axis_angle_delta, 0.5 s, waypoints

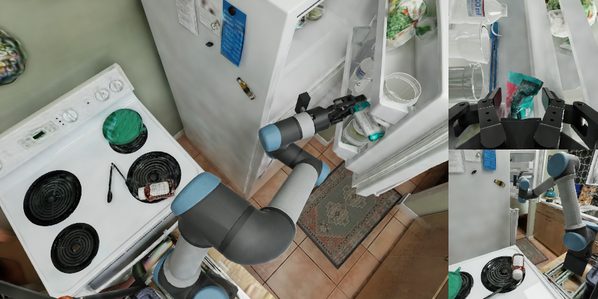R 702 -96 464, 76 -64 12, -8 8 99, 54. Camera 139 33 1099, 34 20 -92, 50 -86 0

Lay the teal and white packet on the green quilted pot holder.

position: 0.0 -0.1 0.2; rotation: -0.61 -0.76 0.23 0.2; gripper: 1.1
